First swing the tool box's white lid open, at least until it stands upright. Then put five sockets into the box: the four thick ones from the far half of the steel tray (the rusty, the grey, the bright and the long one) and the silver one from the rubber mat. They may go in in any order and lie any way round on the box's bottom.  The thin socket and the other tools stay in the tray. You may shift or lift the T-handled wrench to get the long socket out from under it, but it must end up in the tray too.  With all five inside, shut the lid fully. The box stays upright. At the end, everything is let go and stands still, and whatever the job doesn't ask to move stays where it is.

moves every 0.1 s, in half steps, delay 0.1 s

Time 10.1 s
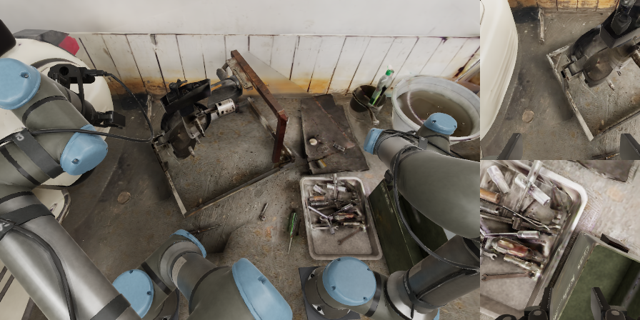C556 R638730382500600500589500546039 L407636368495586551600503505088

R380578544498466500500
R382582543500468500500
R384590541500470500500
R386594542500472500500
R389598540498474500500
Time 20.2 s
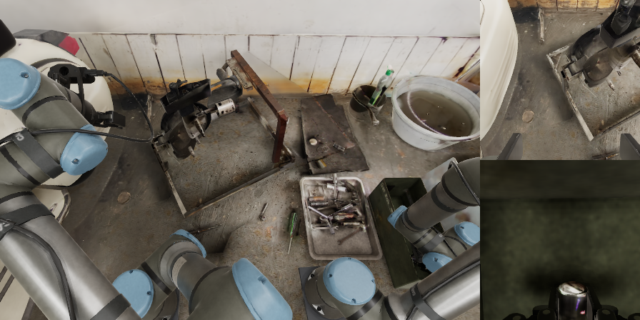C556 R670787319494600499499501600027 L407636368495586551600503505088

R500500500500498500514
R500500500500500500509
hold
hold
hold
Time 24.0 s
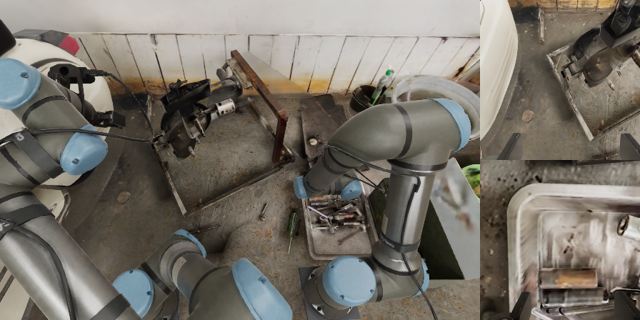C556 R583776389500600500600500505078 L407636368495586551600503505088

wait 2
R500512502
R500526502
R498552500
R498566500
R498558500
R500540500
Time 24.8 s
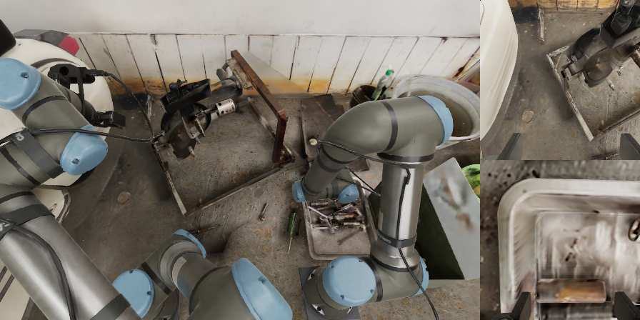C556 R583784389500600500600500505078 L407636368495586551600503505088

R500522500
R500518498
R500510500500500500460
R500504500500500500460
R500500500500500500460
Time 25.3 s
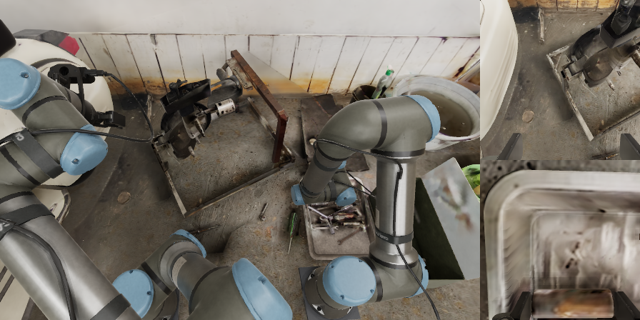C556 R583789389500600500600500505074 L407636368495586551600503505088

R500500498500500498460
R500500498500500498460
R500500500500500500460
hold
hold
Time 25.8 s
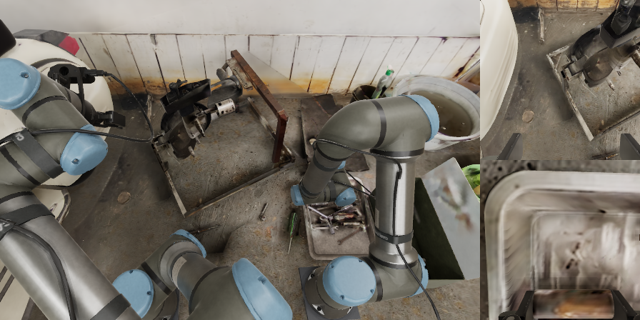C556 R583789389500600500600500505070 L407636368495586551600503505088

R502484498
R502466498
R513424496500494500490
R521396496500488500490
R557382488500468500490
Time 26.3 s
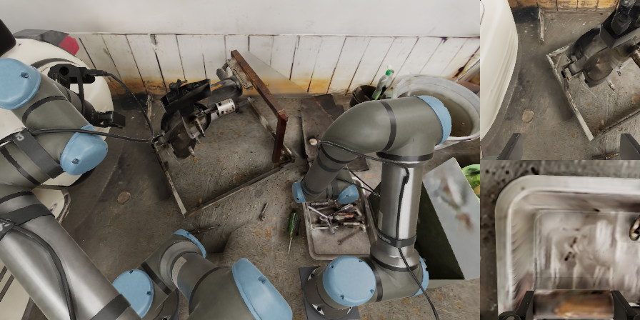C556 R584781389500600500600500507070 L407636368495586551600503505088

R585388483500454500490
R612398477500440500490
R617400475502436500490
R623406476502434500490
R623406474502432500490
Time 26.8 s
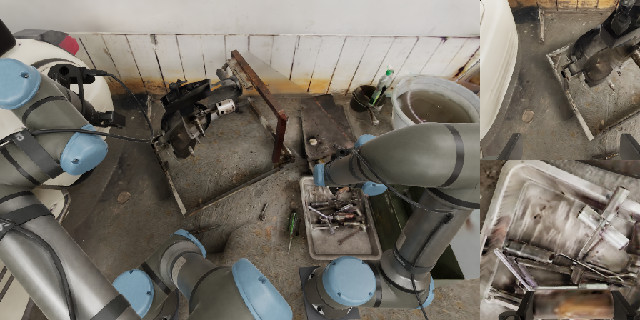C556 R604757384500600500589500545070 L407636368495586551600503505088

R628414478500432500490
R633420474500430500490
R641436476500428500490
R643446474500424500490
R649468477500424500490
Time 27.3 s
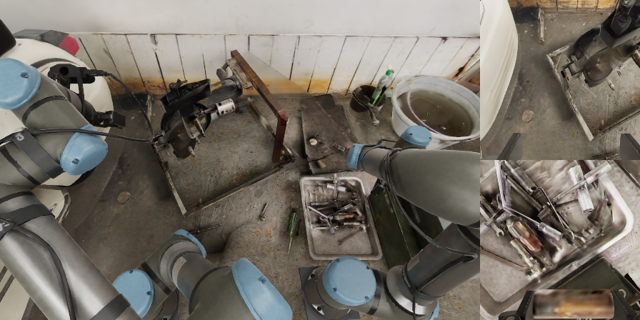C556 R634740378500600500552501585070 L407636368495586551600503505088

R651486478500424500490
R639532477500434500490
R624568479500442500490
R587616484500466500490
R559636489500482500490
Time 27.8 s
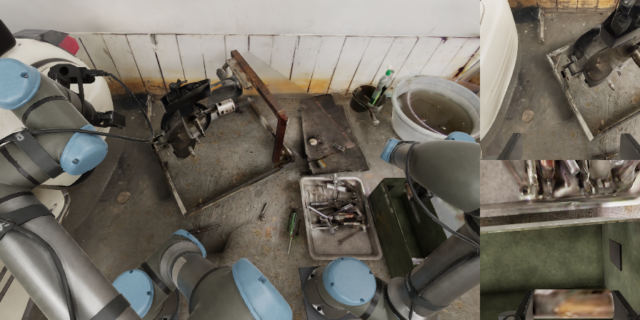C556 R664744374500600500503500600070 L407636368495586551600503505088

R530652491
R520654490
R512648492
R505640495
R504600499
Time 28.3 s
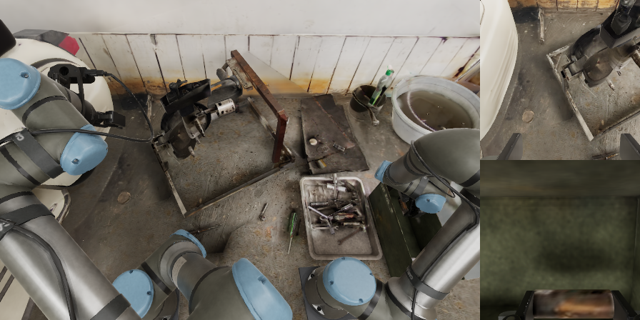C556 R671777372500600500498500600070 L407636368495586551600503505088

R502568498
R502526500500500500514
R500512500500500500509
R502500500500500500509
R502500500500500500506
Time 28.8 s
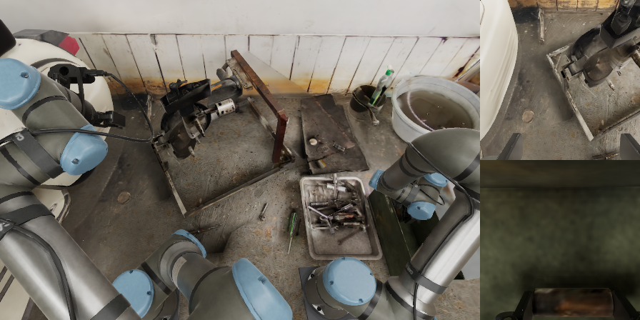C556 R671788372500600499498501600077 L407636368495586551600503505088

hold
hold
hold
R500484500
R500466500
R498420500
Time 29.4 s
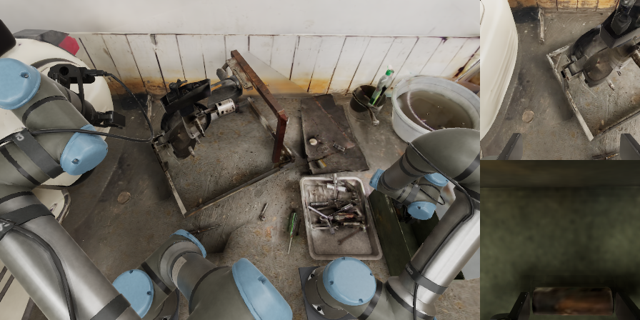C556 R671787372500600499498501600079 L407636368495586551600503505088

R498388502
R491358504
R484352507
R472350507
R464352509
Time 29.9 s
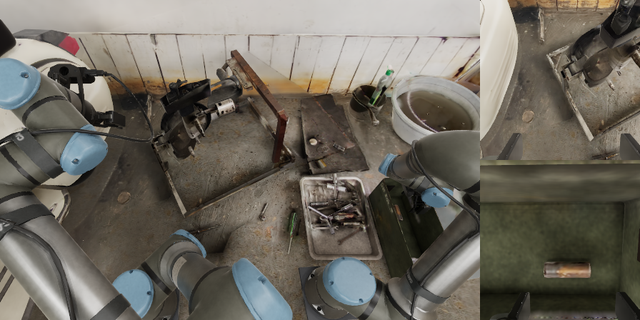C556 R670760373500600499498501600079 L407636368495586551600503505088

R431374511496498499460
R404396514492498499460
R371446516486496499460
R358480518484496499466
R350518518484496499481
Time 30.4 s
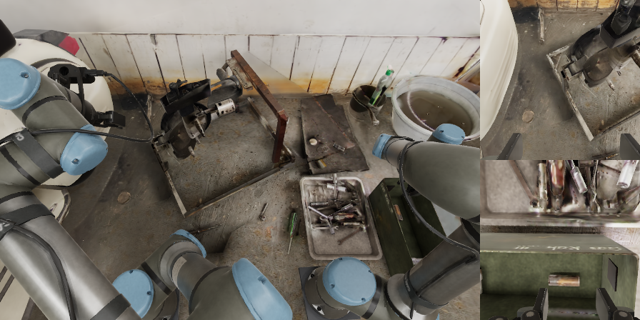C556 R650738375500600493496507600043 L407636368495586551600503505088

R354530519484498499491
R358550520484498499500
R362558521484496499500
R366572519486496499500
R372578522486496499500
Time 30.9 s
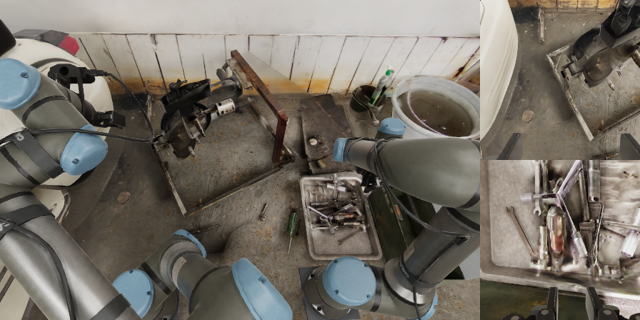C556 R618747380502598481494519598029 L407636368495586551600503505088

R374586521486498499500
R374586521486498499500
R386588521490498500500
R398592521490498500500
R437578512494498501500
